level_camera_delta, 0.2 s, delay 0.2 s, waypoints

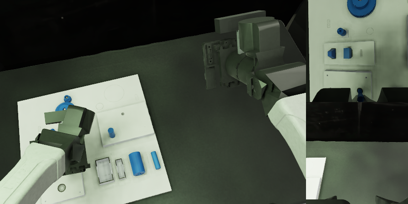R 158 592 394, -19 66 73, 97 1 24, 74. L -222 776 217, -28 92 28, 95 21 25, 10. Camera 819, -1 88 48, 100 1 0

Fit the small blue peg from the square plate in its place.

R500501500500500500500 L505504495494502473490
